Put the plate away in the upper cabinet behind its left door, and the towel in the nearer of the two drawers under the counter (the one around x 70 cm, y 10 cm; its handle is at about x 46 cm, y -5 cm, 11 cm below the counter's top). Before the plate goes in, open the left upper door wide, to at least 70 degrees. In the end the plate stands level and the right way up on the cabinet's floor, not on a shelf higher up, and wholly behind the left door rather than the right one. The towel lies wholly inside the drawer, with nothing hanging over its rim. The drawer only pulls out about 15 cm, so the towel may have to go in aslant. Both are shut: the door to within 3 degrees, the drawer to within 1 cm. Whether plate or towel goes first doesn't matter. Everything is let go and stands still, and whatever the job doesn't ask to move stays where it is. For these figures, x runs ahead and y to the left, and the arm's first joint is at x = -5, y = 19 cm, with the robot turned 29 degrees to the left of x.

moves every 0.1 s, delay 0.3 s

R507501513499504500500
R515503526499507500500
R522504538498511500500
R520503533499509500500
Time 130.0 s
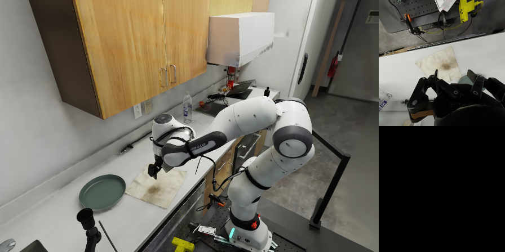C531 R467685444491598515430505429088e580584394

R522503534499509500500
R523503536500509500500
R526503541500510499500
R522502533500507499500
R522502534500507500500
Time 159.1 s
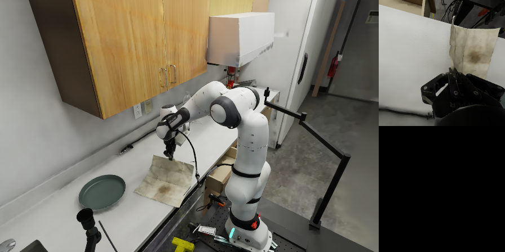C531 R473705502501600497465497406009e546583429

R538427522504502501492
R536431524504504501492
R535439527504507501492
R535446528503509500492
R534454530503512500492
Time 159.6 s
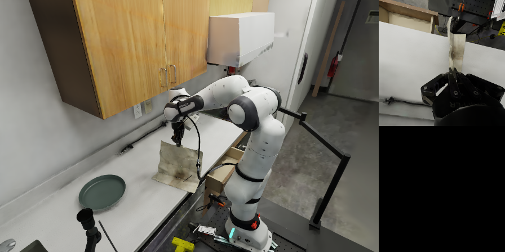C531 R486681505500600497462497407009e559580419

R534459532504515499492
R533464533504518499492
R533467533504520499492
R533470533504522499492
R534472533504524499492
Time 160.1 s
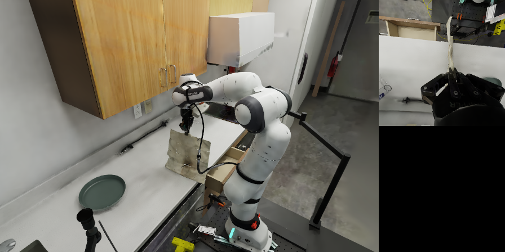C531 R498668512499600497450497414009e564580416

R534476534504525499492
R534478535503526498492
R534481536503527498492
R533484537503528498492
R532487538503528498492
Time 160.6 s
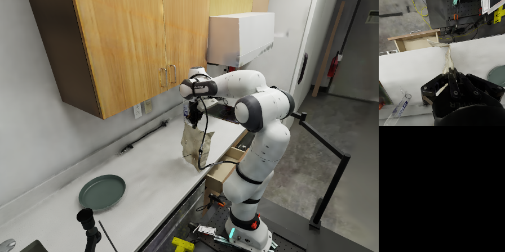C531 R509662520498600497428497431009e565580417

R532488539503529497492
R533489539502529497492
R533488539502529497492
R533488540502529497492
R533488540502529497492
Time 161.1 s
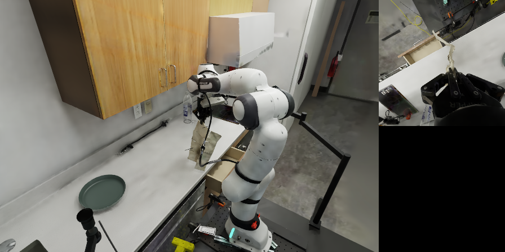C531 R520661529498600498409497459009e564580419

R533488539502529498492
R533488539502529498492
R533488538502529498492
R532488538502529498492
R531488538502529499492
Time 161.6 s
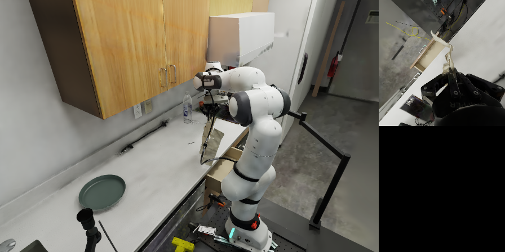C531 R531661539499600498400499492009e562581425

R531488538502529499492
R529488536502528500492
R526489533501525500492
R522489529501522500492
R515489523501515500492
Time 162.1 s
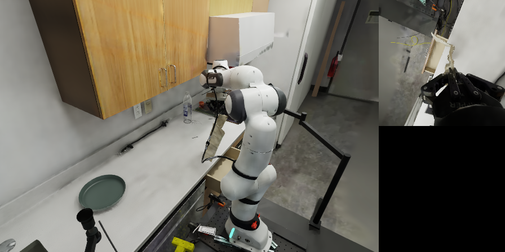C531 R543660549500600499403500526009e560582431

R513489520501513499492
R512489518502512499492
R512489518502511500492
R513489517502510500492
R513489517502510500492
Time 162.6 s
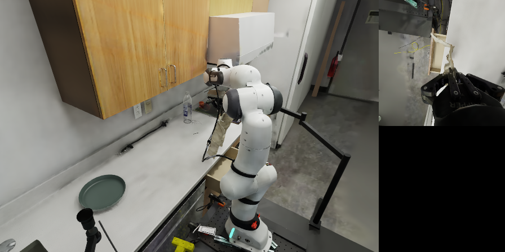C531 R548660554500600498410501544009e559583436

R513489517501510500492
R512489516501510500492
R510489515501508500492
R508490513502506500492
R506490511502504500492
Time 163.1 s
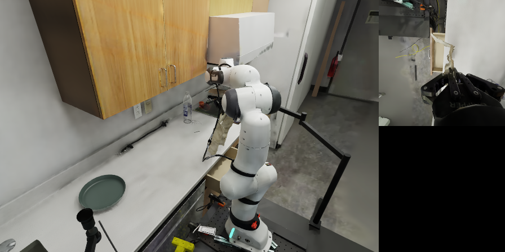C531 R551660557500600498415501552009e559584438

R505490509502503500492
R505489509502503500492
R505489509502503500492
R504491508
R503495505
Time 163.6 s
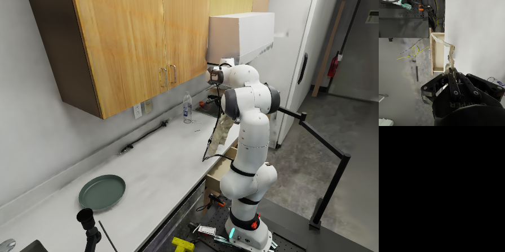C531 R552659558500600499416501554009e558584439

R501498502
hold
hold
hold
hold
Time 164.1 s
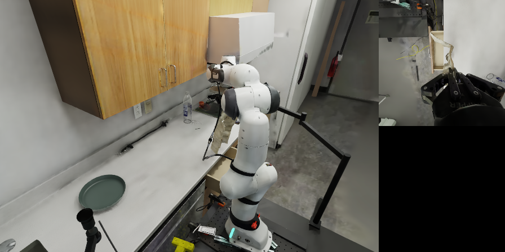C531 R553657560500600500417500556009e558584440

hold
hold
hold
hold
hold
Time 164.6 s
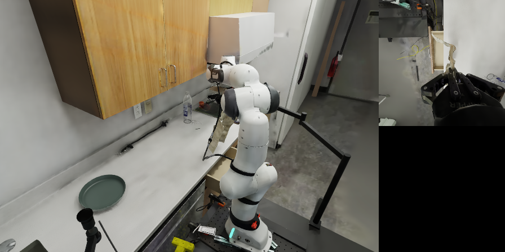C531 R553657560500600500417500556009e558585440

hold
hold
hold
hold
hold
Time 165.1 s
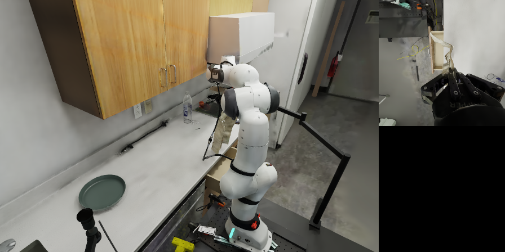C531 R553657560500600500417500556009e558585440

hold
hold
hold
hold
hold
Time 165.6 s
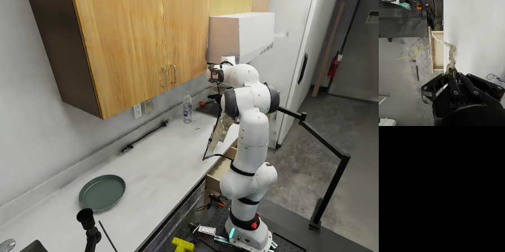C531 R553657560500600500417500556009e558585440

hold
hold
hold
hold
hold
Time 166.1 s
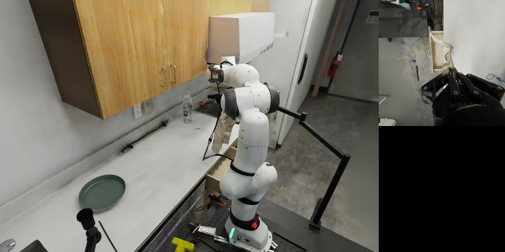C531 R553657560500600500417500556009e558585440

hold
hold
hold
hold
hold
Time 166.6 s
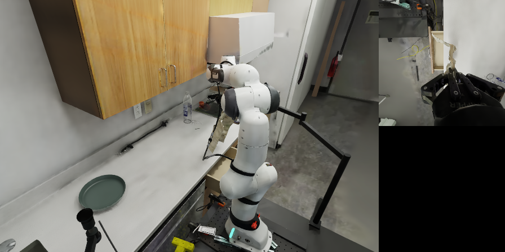C531 R553657560500600500417500556009e558585440

hold
hold
hold
hold
hold
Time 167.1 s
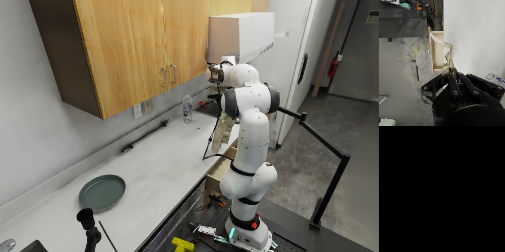C531 R553657560500600500417500556009e558585440

hold
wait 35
R511508494
R522515487
R522515486
R528517481
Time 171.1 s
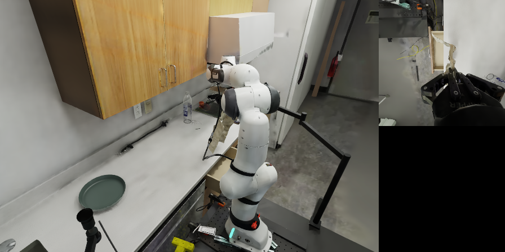C531 R553657560500600500417500556009e559584439

R531518478
R525513481
R528515478
R530517477
R524513481
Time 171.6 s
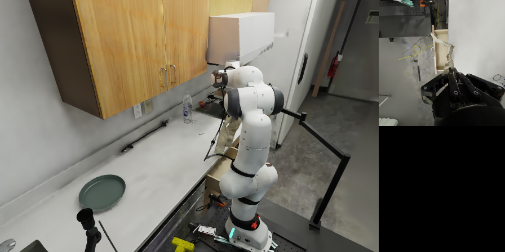C531 R563665555501600499418501557009e561583435

R526518480
R527521480
R521516485
R517524487
R513531491
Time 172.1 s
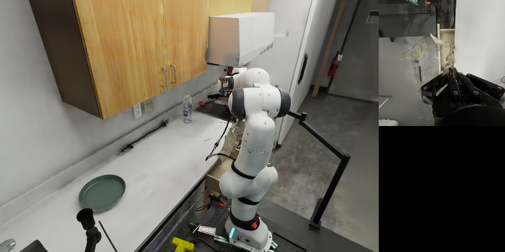C531 R572672548501600499418501557009e564582431

R509526493
R506533495
R504537498
R504535500
R505540501
